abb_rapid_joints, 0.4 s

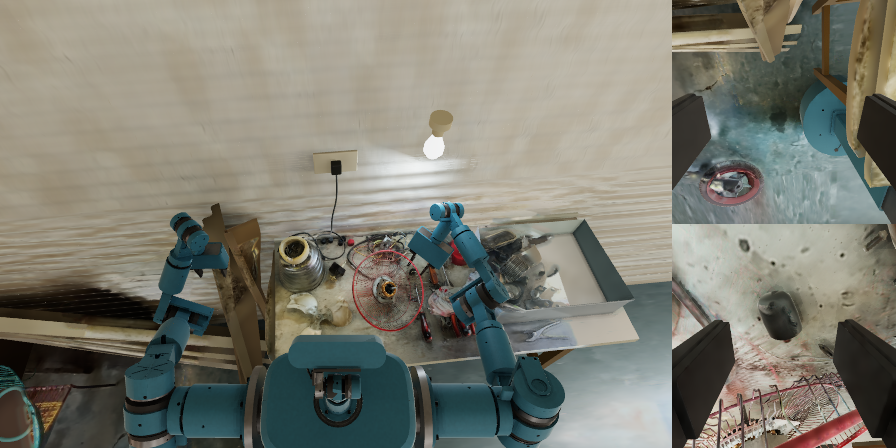R joints 159 -87 40 32 69 -95 -119, 570 -290 46, -21 32 -92, -65 -75 -11, 51. L joints -131 -78 113 -114 -41 141 -46, 464 418 213, 1 -2 -100, -1 -100 2, 72. Camera -155 -5 1405, 56 1 -83, 0 -100 -1
T_ROB_R: MoveAbsJ [159.3,-86.6,40.3,31.8,68.7,-95.4,-118.9], vmax, fine, tool0;
T_ROB_R: g_MoveTo 50.5;
T_ROB_L: MoveAbsJ [-130.8,-78.2,112.9,-113.8,-41.4,141.5,-45.5], vmax, fine, tool0;
T_ROB_L: g_MoveTo 72.0;

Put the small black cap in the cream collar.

T_ROB_R: MoveAbsJ [159.2,-87.8,39.6,29.1,68.2,-93.8,-120.3], vmax, fine, tool0;
T_ROB_R: g_MoveTo 41.0;
T_ROB_L: MoveAbsJ [-131.1,-78.1,112.8,-113.4,-41.5,141.3,-45.3], vmax, fine, tool0;
